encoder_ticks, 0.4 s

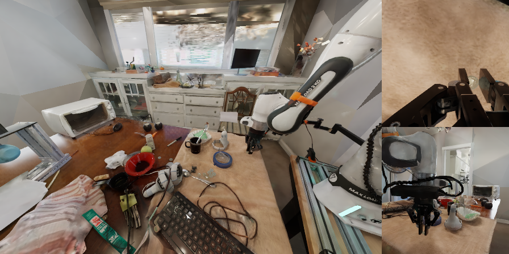R joints -24 0 10 -163 -1 163 -49, 350 -83 47, -1 1 -100, -59 81 1, 17. Camera 386 523 518, 45 -73 -52, -85 -53 0
1772,2048,2165,196,2035,3898,1488,17

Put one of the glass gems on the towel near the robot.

1767,2036,2166,183,2030,3901,1492,0
